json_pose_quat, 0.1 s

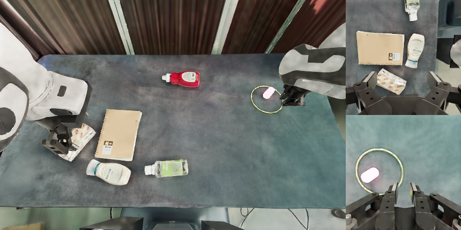R 542 -419 129, 1 0 -100, -100 0 -1, 22. L 326 248 296, -2 -1 -100, -100 0 2, 85. Camera 168 -5 749, 43 2 -90, 4 -100 0
{"right": {"position": [0.542, -0.419, 0.129], "rotation": [0.002, -0.707, 0.708, -0.001], "gripper": 0.022}, "left": {"position": [0.326, 0.248, 0.296], "rotation": [0.012, 0.708, -0.706, -0.005], "gripper": 0.085}}

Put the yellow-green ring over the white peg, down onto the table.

{"done": true}
